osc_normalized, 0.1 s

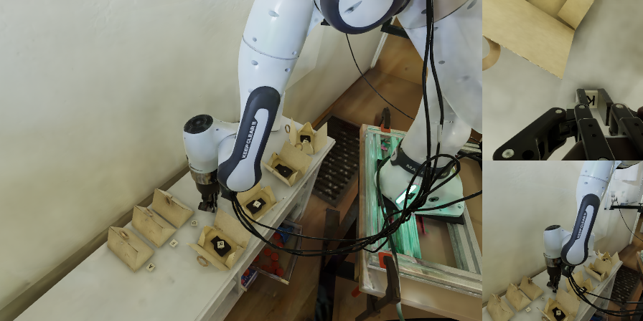R 522 153 17, -2 2 -100, 0 100 2, 17. Camera 298 571 764, 19 -64 -75, -96 -29 0

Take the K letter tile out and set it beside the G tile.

[0.000, 0.003, 0.002, 0.000, 0.000, 0.000, 1.00]
